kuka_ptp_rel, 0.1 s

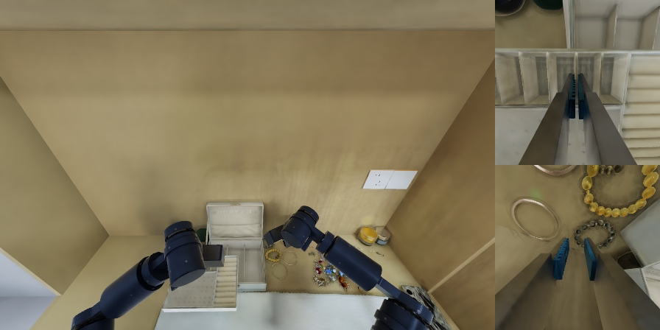R joints 140 -105 42 57 18 -79 23, 618 -129 39, 38 18 -91, -43 90 0, 20. L joints -112 -104 153 -104 0 120 -64, 469 154 92, 26 0 -97, 1 -100 0, 3. Torso joints 556. Base. Camera 145 1 716, 85 0 -52, 0 -100 0

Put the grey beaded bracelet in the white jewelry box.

R: PTP_REL {A1 0.03, A2 -0.31, A3 0.00, A4 -1.56, A5 0.03, A6 1.01, A7 0.00}
R: GRIP(19.6)
L: GRIP(0.0)
